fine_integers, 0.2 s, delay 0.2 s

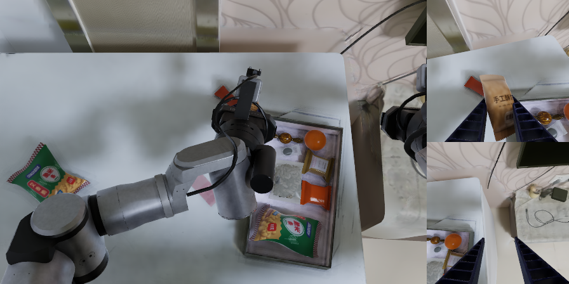R 485 -389 160, 57 -5 -82, -9 -100 0, 50. L 544 -107 80, 75 -18 -64, -23 -97 0, 36. Camera 133 -31 1027, 33 0 -94, 0 -100 0
48546,-38863,15953,29701,-1305,9313,4976,54362,-10677,8007,27315,-3201,12878,3649

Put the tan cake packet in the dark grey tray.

48534,-38865,15956,29706,-1291,9312,4989,48473,-18114,7539,25784,-6493,12290,0
